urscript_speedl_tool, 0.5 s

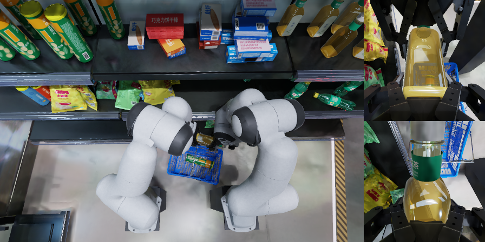R 164 1219 338, -46 88 10, -22 -1 -98, 56. L 107 1207 351, 62 77 -15, -23 0 -97, 56. Camera 1150, 0 93 36, 100 0 0

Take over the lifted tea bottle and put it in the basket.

speedl(in_tool([0.000, 0.000, 0.001, 0.00, 0.00, 0.00]), a=5) # right
rq_move(194) # right
speedl(in_tool([0.000, 0.002, 0.001, 0.00, 0.00, -0.01]), a=5) # left
rq_move(194) # left
